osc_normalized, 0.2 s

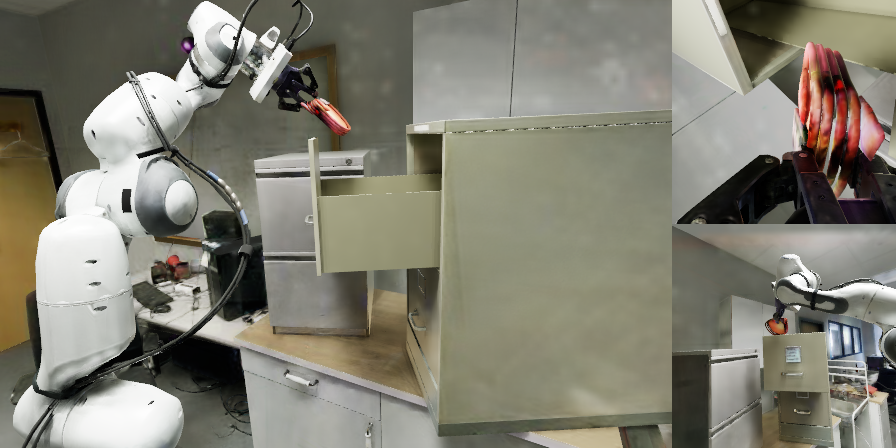R 652 34 832, 73 -39 -56, -17 69 -70, 25. Camera -177 -554 752, 81 53 -24, 54 -84 -5

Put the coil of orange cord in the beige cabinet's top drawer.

[0.054, -0.107, -0.057, -0.016, 0.047, -0.001, 1.00]
